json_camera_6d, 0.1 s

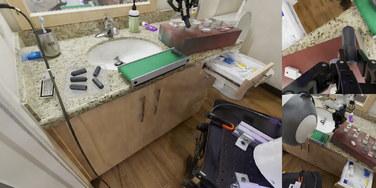R 199 -349 614, 32 81 50, -95 27 17, 21. Camera 354, 4 -71 -70
{"arm": {"position": [0.199, -0.349, 0.614], "rotation": [-0.005, 0.525, -0.851, -0.948, 0.269, 0.172], "gripper": 0.021}}

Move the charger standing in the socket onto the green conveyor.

{"arm": {"position": [0.172, -0.321, 0.609], "rotation": [0.139, 0.359, -0.923, -0.945, 0.326, -0.016], "gripper": 0.000}}
